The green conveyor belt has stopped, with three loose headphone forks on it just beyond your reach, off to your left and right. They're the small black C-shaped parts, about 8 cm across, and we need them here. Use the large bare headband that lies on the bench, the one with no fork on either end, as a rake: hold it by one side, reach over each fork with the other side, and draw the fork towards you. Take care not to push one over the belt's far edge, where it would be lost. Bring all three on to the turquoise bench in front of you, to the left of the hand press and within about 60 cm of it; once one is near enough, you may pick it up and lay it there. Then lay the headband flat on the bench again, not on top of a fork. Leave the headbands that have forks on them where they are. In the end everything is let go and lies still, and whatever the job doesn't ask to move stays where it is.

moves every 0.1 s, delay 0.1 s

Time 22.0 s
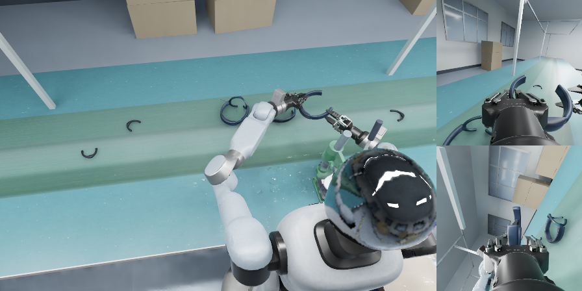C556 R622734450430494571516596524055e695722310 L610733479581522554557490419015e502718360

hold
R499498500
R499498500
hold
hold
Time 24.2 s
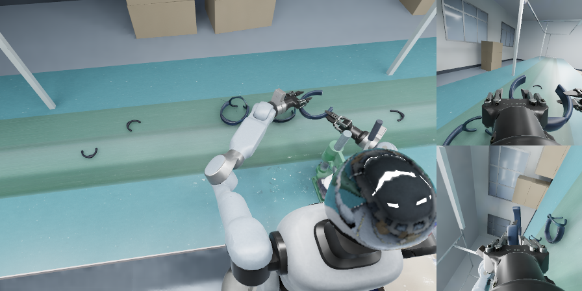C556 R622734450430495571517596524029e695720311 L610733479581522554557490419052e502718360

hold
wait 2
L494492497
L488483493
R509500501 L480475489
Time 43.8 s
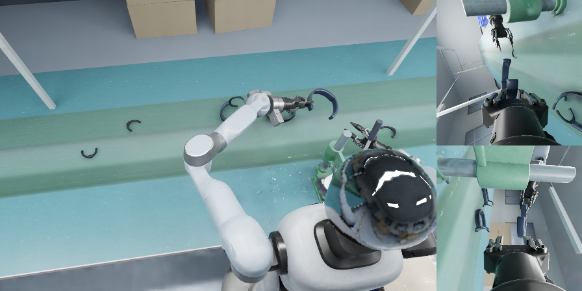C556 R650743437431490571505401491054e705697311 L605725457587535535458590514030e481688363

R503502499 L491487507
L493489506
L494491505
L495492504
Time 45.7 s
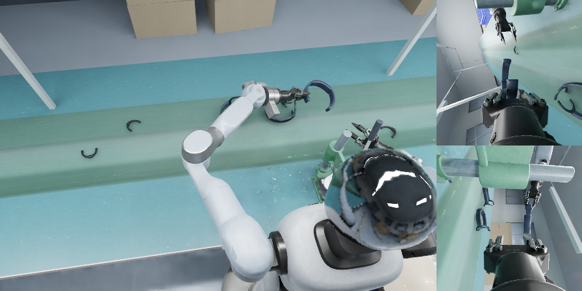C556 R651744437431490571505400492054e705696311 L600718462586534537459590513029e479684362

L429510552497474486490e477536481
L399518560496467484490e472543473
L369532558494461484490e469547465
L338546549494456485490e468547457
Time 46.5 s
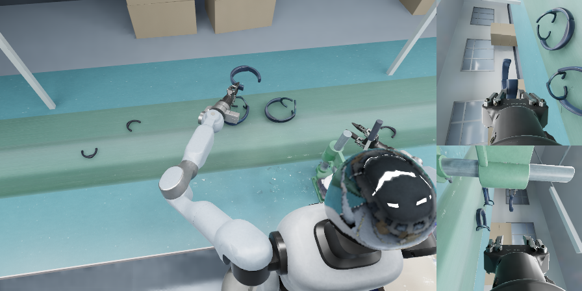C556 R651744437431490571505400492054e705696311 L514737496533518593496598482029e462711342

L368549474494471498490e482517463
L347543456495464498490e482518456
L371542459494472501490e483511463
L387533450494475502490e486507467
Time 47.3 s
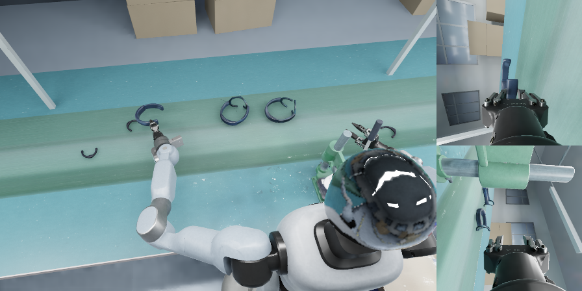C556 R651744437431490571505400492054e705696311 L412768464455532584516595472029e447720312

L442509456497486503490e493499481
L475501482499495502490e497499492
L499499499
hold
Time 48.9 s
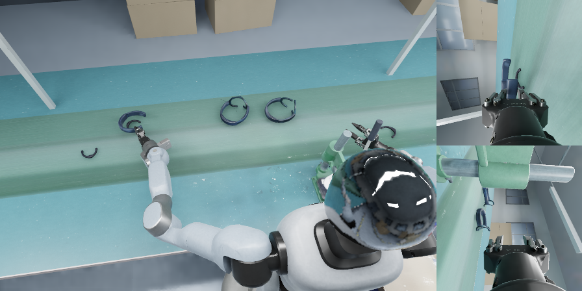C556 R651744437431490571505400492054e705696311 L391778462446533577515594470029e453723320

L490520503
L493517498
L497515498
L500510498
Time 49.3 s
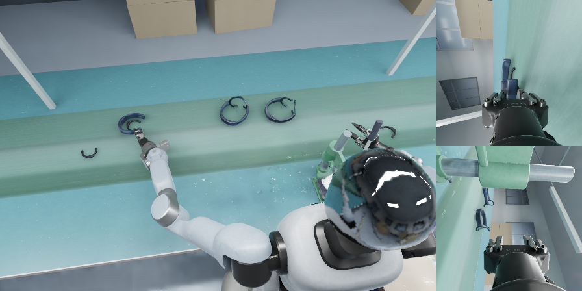C556 R651744437431490571505400492054e705696311 L389785464445533576514594469029e458724327

L501509497
L504506493
L507505489
L508502486
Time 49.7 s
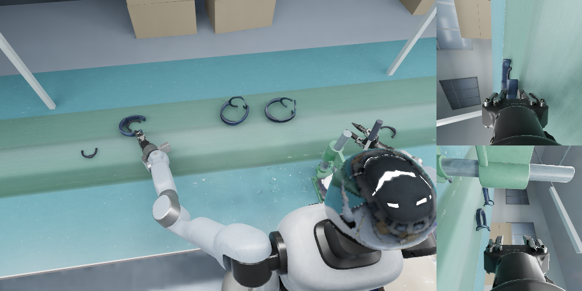C556 R651744437431490571505400492054e705696311 L390787462444533576514594469029e458726324

L510502486499501500490
L512502484
L514502483499500500490
L515503481498500499490
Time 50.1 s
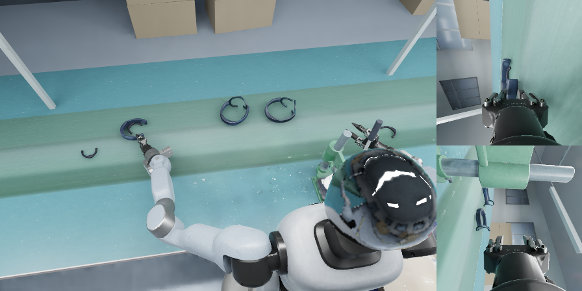C556 R651744437431490571505400492054e705696311 L392787456444533576513594469029e454726317

L517502481
L516502479
L516503480
L516503480499501500490
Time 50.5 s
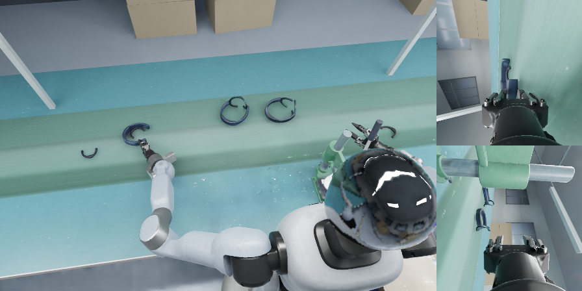C556 R651744437431490571505400492054e705696311 L397788447444534575514594467029e450726307

L516502480
L515502479
L516502480498501499490
L515502479
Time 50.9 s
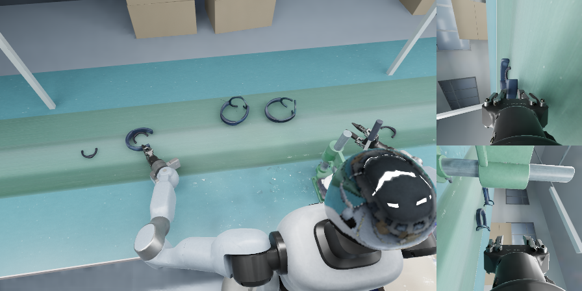C556 R651744437431491571505400492054e705696311 L403788439444535575513593466029e447725298

L515502479e498502478
L515503479e500504479
L514503479
L507493491
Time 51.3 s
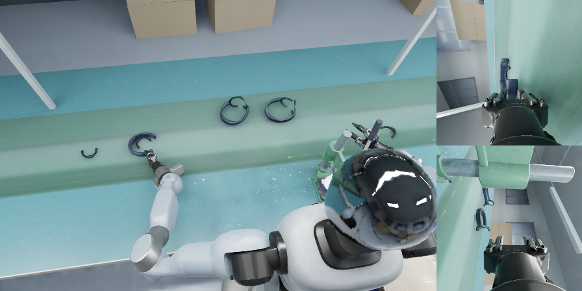C556 R651744437431491571505400492054e705696311 L408788431445536575513593465029e445724291

L500483503
L495466506501499500490
L493456503503499501490
L483465498504498501490e495492490
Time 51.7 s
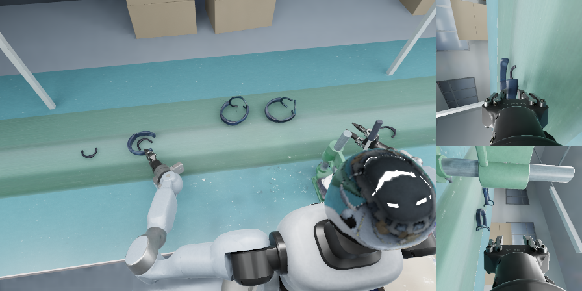C556 R651744437431491571505400492054e705696311 L407780430444536575514593466029e443721288

L473479492503496500490e498497491
L480496491500497499490
L477498492500497500490
L471499491500496500490
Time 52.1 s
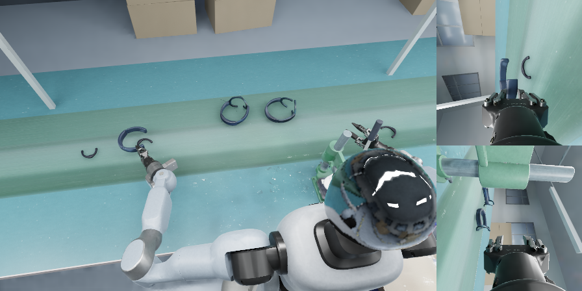C556 R651744437431491571505400492054e705696311 L400772428442533574514594469029e441718285

L462499487500494500490
L462498487500494500490
L463499488500495500490e502503498
L462499488500495500490e502504498
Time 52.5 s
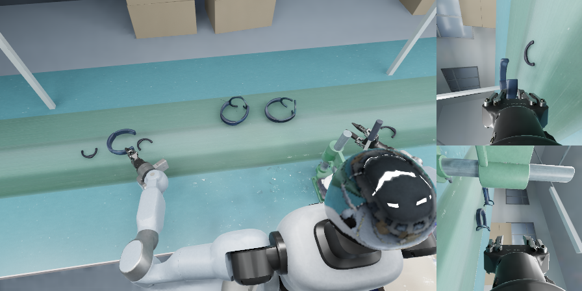C556 R651744437431491571505400492054e705696311 L386771425437533570517594471029e441717285

L463501487500494499490
L464501487500494499490
L464499489501495500490
L464498489501495500490
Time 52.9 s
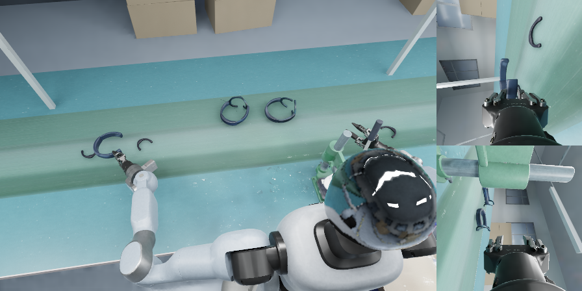C556 R651744437431491571505400492054e705696311 L372770420432533566519594472029e441718285

L477500492500496500490
L481500494500497500490
L481500494500497499490
L478500492500497499490
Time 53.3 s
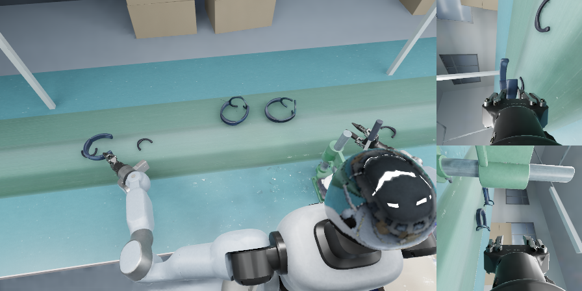C556 R651744437431491571505400492054e705696311 L363770417429532563520594474029e441718286

L485499495
L487499496500498500490e503505502
L489499497e503506503
L490500497501498500490
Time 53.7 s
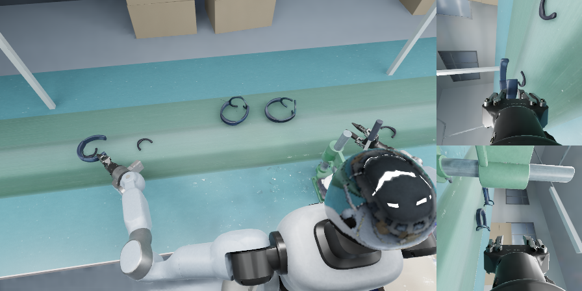C556 R651744437431491571505400492054e705696311 L357770416428532561521594475029e441718287

L492501496
L493500498
L493499498500499499490
L493499498
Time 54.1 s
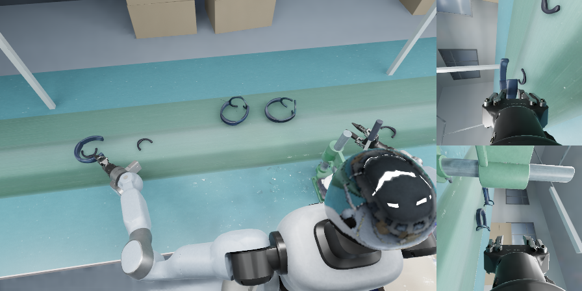C556 R651744437431491571505400492054e705696311 L354770414427532560522594475029e442719288

L494499498
L494499498500499500490
L496499499
L498499500
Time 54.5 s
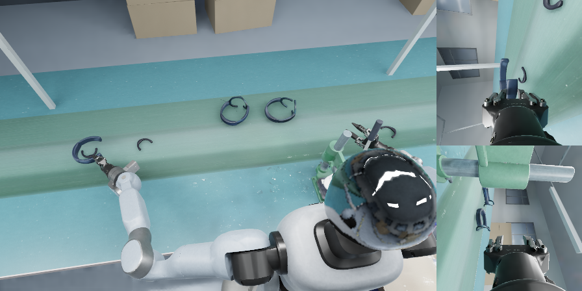C556 R651744437431491571505400492054e705696311 L352770414426533559522594475029e442719288

hold
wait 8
L494506504
L488511509498500500490
L483517512497500500490
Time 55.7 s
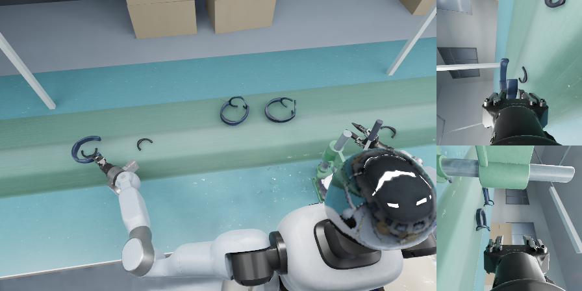C556 R651744437431491571505400492054e705696311 L351771415426533559522594475029e443720292

L478517514497500500490
L477520512497499500490
L477520510497499500490
L483520505
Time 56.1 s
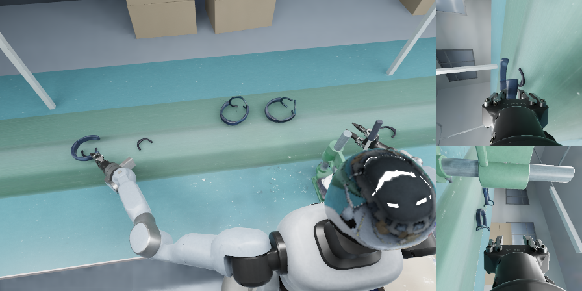C556 R651744437431491571505400492054e705696311 L344778422427535559521593471029e447722305

L487519500498498499490
L493518496
L497513497
L500512496
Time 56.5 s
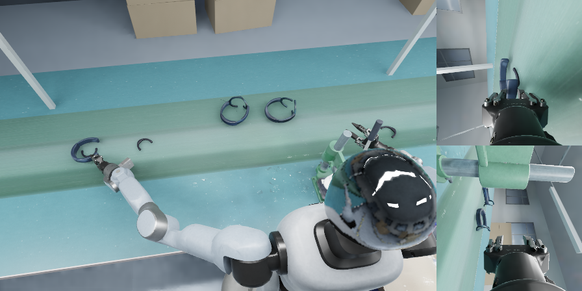C556 R651744437431491571505400492054e705696311 L341785424427537557522592469029e451722316

L502509496
L505505495
L508503492
L510502489
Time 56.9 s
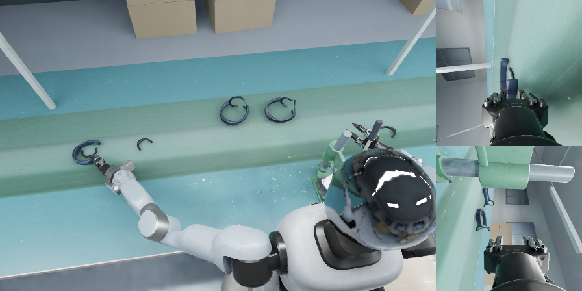C556 R651744437431491571505400492054e705696311 L342788422426537557522592469029e451724315

L512502489
L515501488499501500490
L516501488
L518501487499501499490
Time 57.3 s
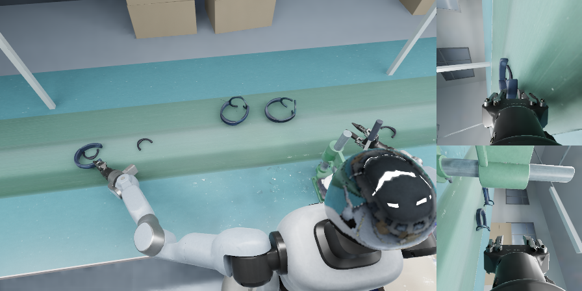C556 R651744437431491571505400492054e705696311 L346788416426537556522592468029e448725304

L519500486
L519500485499501499490
L519500486499501499490
L519499486499501499490
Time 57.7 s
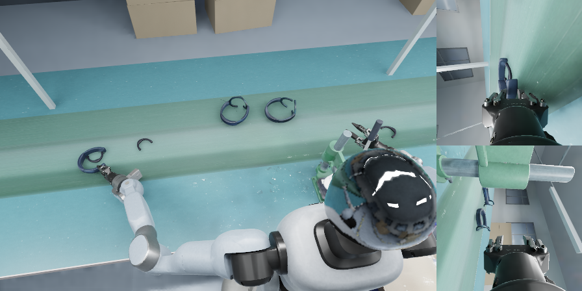C556 R651744437431491571505400492054e705696311 L352789410426538555523592467029e445724292

L519500485499501499490
L519500485499501499490
L519499485
L519499485499501499490
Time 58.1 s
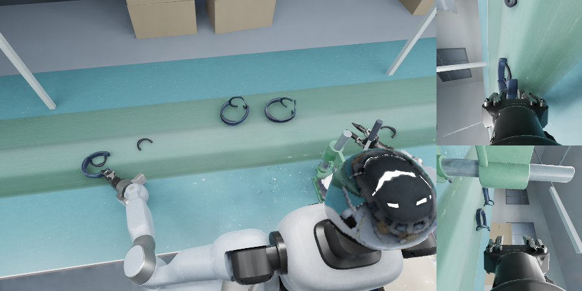C556 R651744437431491571505400492054e705696311 L359789403427540555524591465029e443722283

L518499485
L518499485499501499490
L518499485
L518499485498501499490e500495481
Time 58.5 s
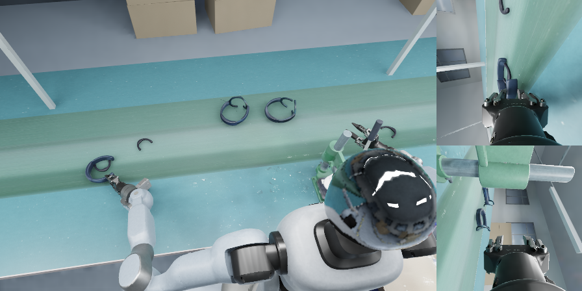C556 R651744437431491571505400492054e705696311 L366788396427542555525590464029e442718274

L519499485e501496481
L518499485
L518500485499501499490
L508490495
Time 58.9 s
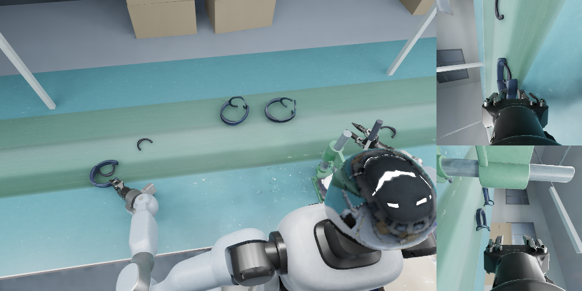C556 R651744437431491571505400492054e705696311 L372788390428543554525589462029e441716268

L499480505
L498464506503501501490
L502454503504501502490e495482487
L519467499503505501490e498483479
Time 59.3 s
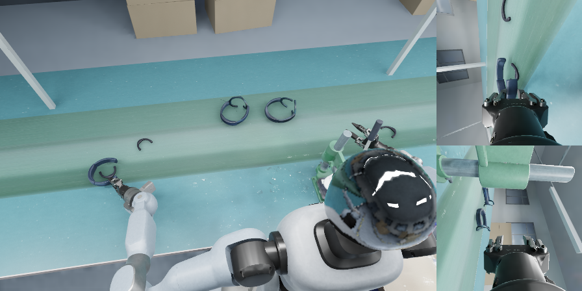C556 R651744437431491571505400492054e705696311 L372779390428543555525589463029e439710265

L532482496503509500490
L525496496501507499490
L525499496500507500490
L530497496501509500490
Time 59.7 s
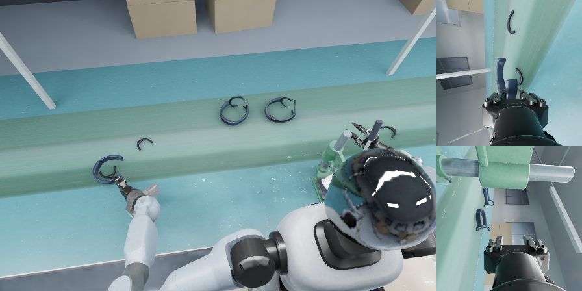C556 R651744437431491571505400492054e705696311 L382773388433541563521591463029e440704257

L538501494501511499490
L538501493501511499490e510498475
L538501492501511499490e512501475
L537502492501510499490
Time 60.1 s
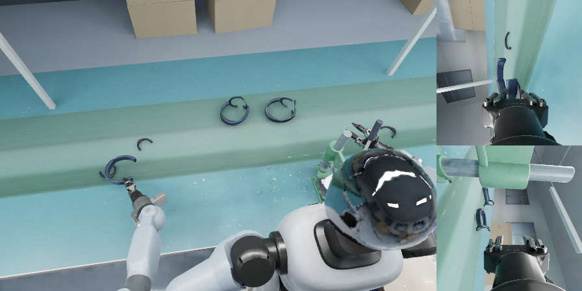C556 R651744437431491571505400492054e705696311 L395773385443541571516591462029e442701250

L537500493501510500490
L537500493501510499490
L537500492501510499490
L536500493501510500490e511497482
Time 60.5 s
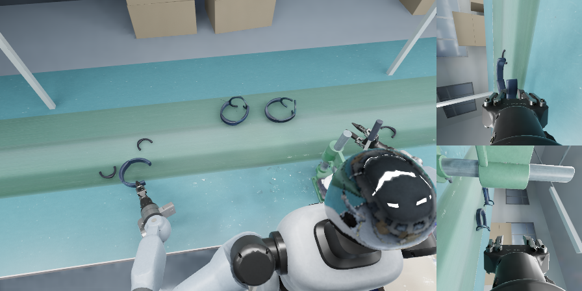C556 R651744437431491571505400492054e705696311 L409774381454540579512591460029e445700242

L537501493501511499490e511498482
L536501492501510499490
L535499492501510499490
L537500493501510499490
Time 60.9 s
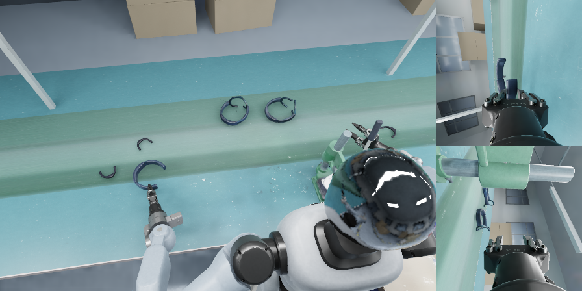C556 R651744437431491571505400492054e705696311 L424775378466540585506591460029e449698235

L536500493501510500490
L537501492500511499490
L537502491500510499490
L536499492501510499490
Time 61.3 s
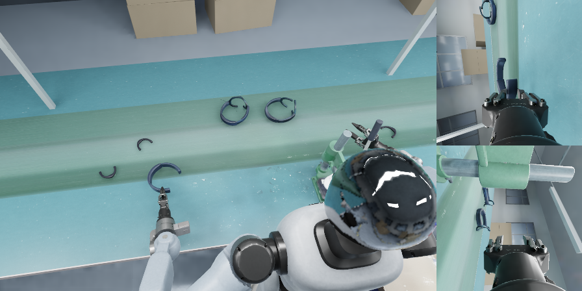C556 R651744437431491571505400492054e705696311 L438776374479539590501592460029e450694232

L538501492501510499490
L536502491501510499490
L538502491500510499490
L537502490500510499490e503496495
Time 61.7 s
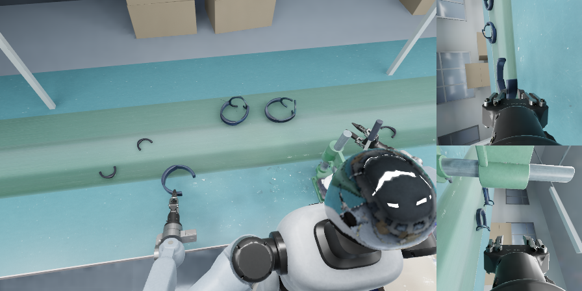C556 R651744437431491571505400492054e705696311 L452776371492538592496592461029e451691230

L539501491501511498490e503497496
L536502491501510498490
L536502491500510499490
L538502491500511499490
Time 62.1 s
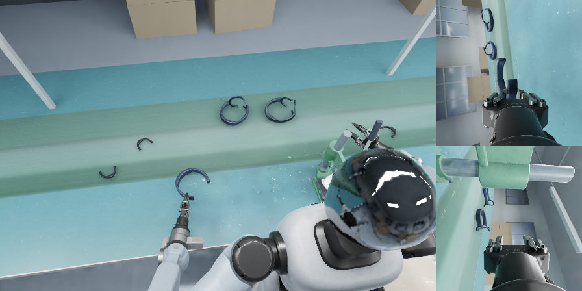C556 R651744437431491571505400492054e705696311 L468777367508538592491592463029e451689230

L536505492501510499490
L531508493501508499490
L521508496500506499490
L510510499500503500490
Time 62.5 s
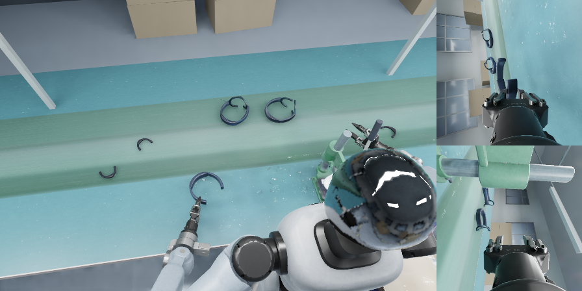C556 R651744437431491571505400492054e705696311 L480779364518537591488593465029e450689231

L504513500
L502514499
L501511500
L501508501
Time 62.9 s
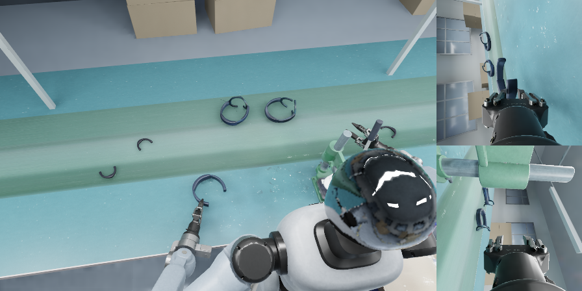C556 R651744437431491571505400492054e705696311 L482785363519537591487593465029e449692233

L500505501
L500504501
L500505500
L500505500
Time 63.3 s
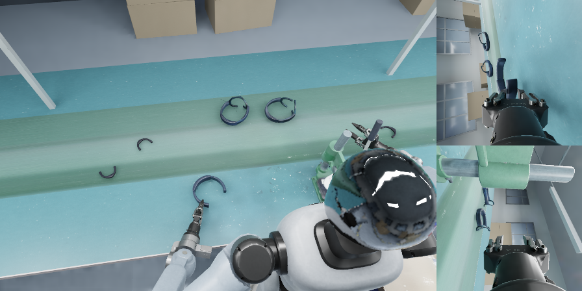C556 R651744437431491571505400492054e705696311 L482787363519537591487593465029e449694234

L500505500
L500504501
hold
hold
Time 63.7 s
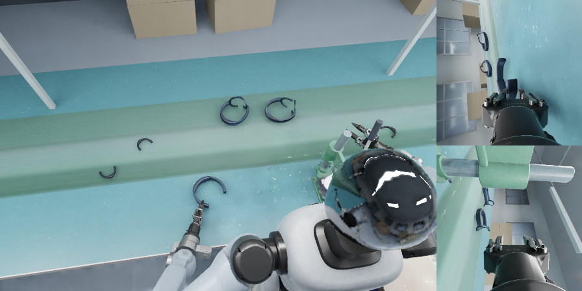C556 R651744437431491571505400492054e705696311 L481789363519537591487593465029e449695235

hold
hold
R500500500500500500486 L501499500500501500514
R500500500500500500486 L501500499500501500509
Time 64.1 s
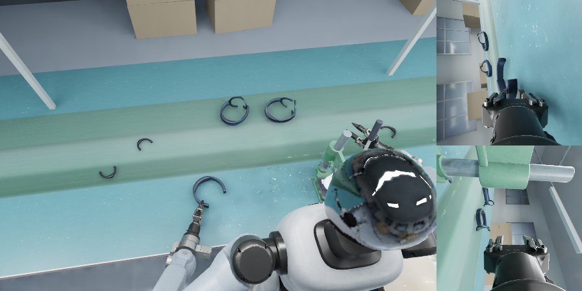C556 R651744437431491571505400492051e705696311 L482789364519537591487593465029e449695235

R500500500500500500489 L500500500500500500507
hold
hold
hold
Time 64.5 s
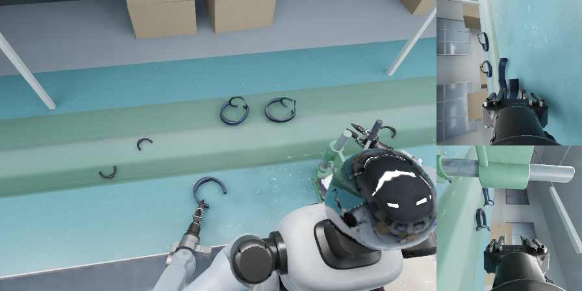C556 R651744437431491571505400492040e705696311 L482789363520537591487593465037e449694234

hold
R507503501497504504500 L498498492
R515507502494507507500 L497496483
R518512501493508509500 L497484480
R519513501492509510500 L497473482
R513511500494507507500 L499475489
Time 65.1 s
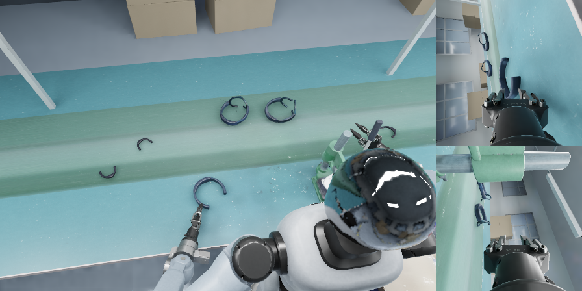C556 R658746438440489579516401498040e706696310 L480785358519537591487593465037e450689231

R513510499494507507500 L493477493501497496500
R519510502492509510500 L485472496501493493500
R512510500494506507500 L488479498501495495500
R513510500494506508500 L484491503501493493500
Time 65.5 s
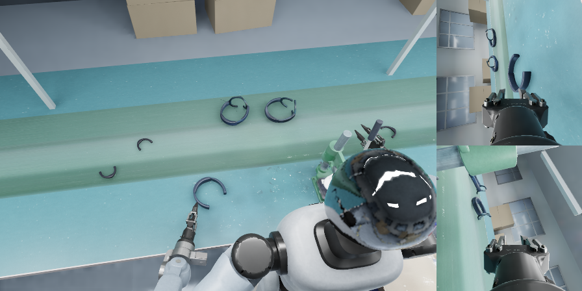C556 R665750439451490586527404504040e706695309 L476775355516535592494594465037e453682226

R520511502492509511500 L474498508502488489500
R522515501491510512500 L469502510502486488500
R522514501491511512500 L470504510502486488500
R522514501490511512500 L469505511502486488500
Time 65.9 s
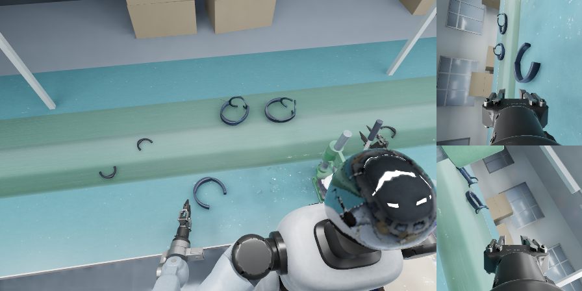C556 R674754440465492593543410509040e706694308 L466773359505531595514594468037e455685224

R521513501490510512500 L470505510502486488500
R521513501491510512500 L470504510502486488500e509523496
R522514501491510511500 L470504511502485487500e510524497
R522514501491510511500 L469504511503485487500
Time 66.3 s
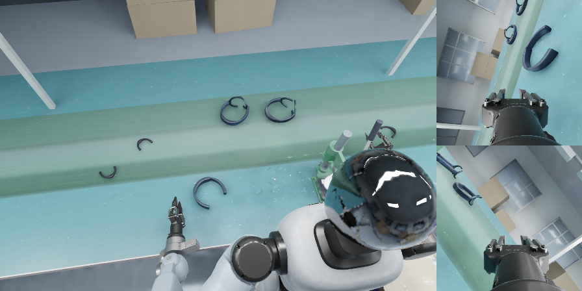C556 R684759441481500598560421512040e707691307 L453775363491529595537590476037e458693223

R522512502491511512500 L470504511503486488500
R521512502491511512500 L469505510502486488500
R521511502491510512500 L469504511502486488500
R522511502491510512500 L469504511502486488500
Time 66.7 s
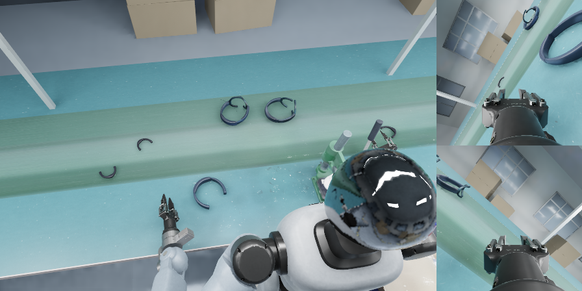C556 R694764442496512599575435510040e707689307 L440776368476529593557581489037e461702224

R522511503492511512500e501498497 L470504511502486487500
R522511503492511512500e500500497 L470503511503485487500
R522512502491511512500 L469502512503485488500
R523511502491511512500 L469504512502486488500
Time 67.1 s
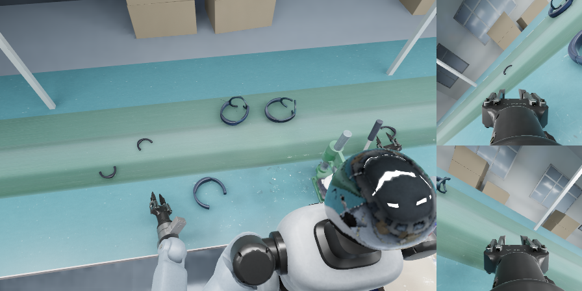C556 R705770442509525596587450504040e708687307 L428777373462533587572569505037e463712227

R522509504492510512500 L469504511502486488500
R523510504492510512500 L468502511503485488500
R525509504492511512500 L468501512503485488500
R525509504492511512500 L468502512503486488500
